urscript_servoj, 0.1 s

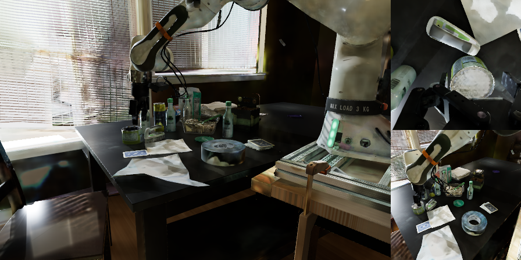R joints 17 53 2 -80 0 137 -15, 707 244 87, 7 5 -100, -57 82 0, 87. Camera -184 778 309, 70 -67 -24, -70 -72 0
servoj([0.3039, 0.9206, 0.0281, -1.3992, 0.0039, 2.3993, -0.2704])
rq_move(2)

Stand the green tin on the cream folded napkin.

servoj([0.3097, 0.9475, 0.0264, -1.3918, 0.0024, 2.4200, -0.2637])
rq_move(1)
